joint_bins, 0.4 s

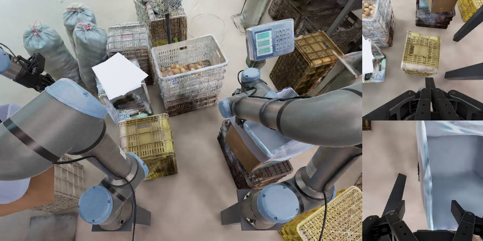R joints -71 -105 -125 -57 85 -6, 407 -329 770, -25 -19 -95, 43 -90 6, 79. L joints -38 -95 -95 -101 72 126, 426 509 1022, 2 -46 -89, -95 -30 13, 1. Camera -81 3 1733, 47 1 -88, -1 -100 -2

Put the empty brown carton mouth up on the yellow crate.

124 128 128 128 130 121 229 128 129 132 123 129 127 4
